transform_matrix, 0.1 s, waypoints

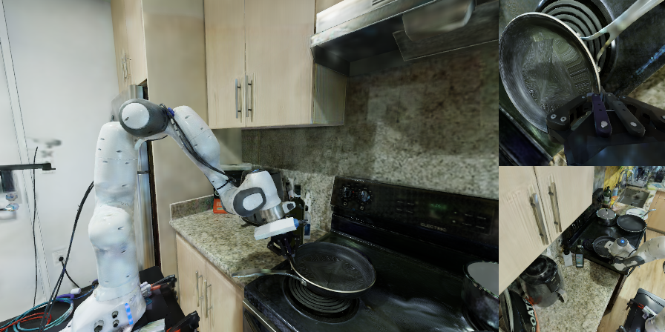R 496 -299 92, 22 -30 -93, -56 74 -37, 6. Camera -36 -738 541, 61 78 -15, 79 -62 -1
matrix: -0.799 -0.561 0.216 0.496 -0.601 0.739 -0.304 -0.299 0.011 -0.373 -0.928 0.092; gripper: 0.006

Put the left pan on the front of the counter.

matrix: -0.829 -0.485 0.279 0.498 -0.560 0.711 -0.426 -0.281 0.009 -0.509 -0.861 0.133; gripper: 0.000
